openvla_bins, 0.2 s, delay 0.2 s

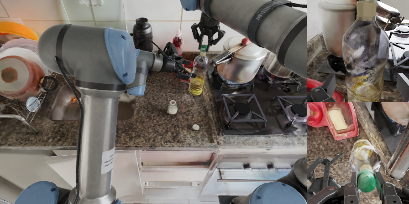R 217 -235 828, 1 65 76, 86 38 -33, 30. L 190 -155 914, 93 10 35, 16 75 -64, 87. Camera 758, -1 -65 -76

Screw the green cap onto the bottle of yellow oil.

128 129 129 128 128 128 1 132 128 128 128 128 128 255
